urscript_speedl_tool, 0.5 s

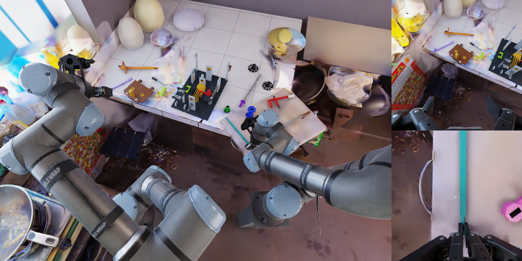R 282 1042 443, 1 100 1, 83 -1 55, 6. L -382 627 481, -5 86 50, 100 2 7, 88. Camera 1068, -2 89 47, 100 2 0

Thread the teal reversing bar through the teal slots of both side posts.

speedl(in_tool([-0.001, 0.000, -0.054, 0.00, 0.01, 0.00]), a=5) # right
rq_move(255) # right
speedl(in_tool([0.000, 0.000, 0.000, 0.00, 0.00, 0.00]), a=5) # left
rq_move(0) # left
